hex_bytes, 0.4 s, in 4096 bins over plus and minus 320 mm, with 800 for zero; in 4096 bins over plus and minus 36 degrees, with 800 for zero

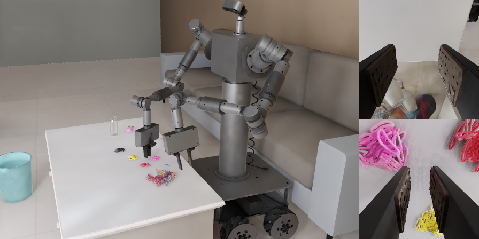R -176 864 1803, -2 100 2, -58 1 -81, 18. L 26 738 1435, 16 99 -6, 90 -13 41, 40. Camera 897, 0 34 94, 100 0 0

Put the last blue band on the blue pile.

A897C97BF7E284857BC478008008008008008007E0
